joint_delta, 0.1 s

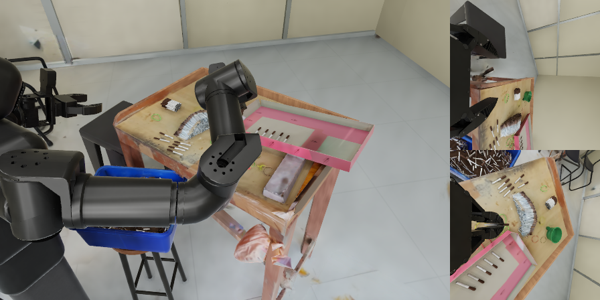R joints -79 -53 61 -95 -52 68 33, 593 -225 92, 43 41 -81, 76 -65 7, 3. L joints 3 7 10 -156 15 77 -4, 473 226 99, 94 -16 -31, -16 -99 3, 94. Camera -141 -671 695, 66 39 -64, 51 -86 0

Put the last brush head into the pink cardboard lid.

R532547417539439580360497
